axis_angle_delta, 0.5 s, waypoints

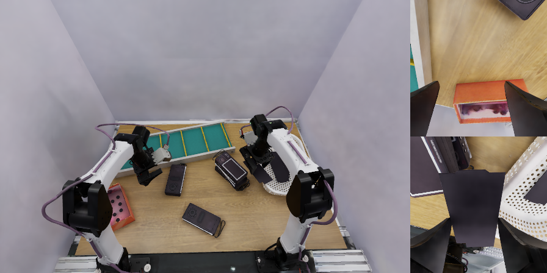R 336 -253 144, 8 9 -99, 41 -91 -5, 62. L 343 245 115, 5 -15 -99, -91 -40 2, 86. Camera -66 -8 887, 62 -3 -78, -5 -100 -1

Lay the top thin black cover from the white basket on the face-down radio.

right position: -11.0 19.4 2.5; rotation: -0.02 -0.14 0.99 25.6; gripper: 4.9
left rotation: 0.23 0.38 -0.89 0.1
